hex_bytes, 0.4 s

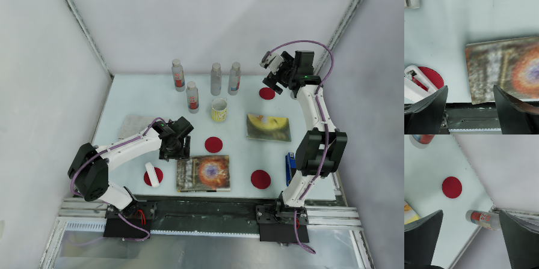R 306 694 686, -25 53 81, 55 -60 57, 87. L -134 861 384, 1 96 27, 100 0 -5, 69. Camera 950, -3 86 50, 100 3 0

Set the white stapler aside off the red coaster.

80080080080080080000A6CE5BE7798D78825DD361
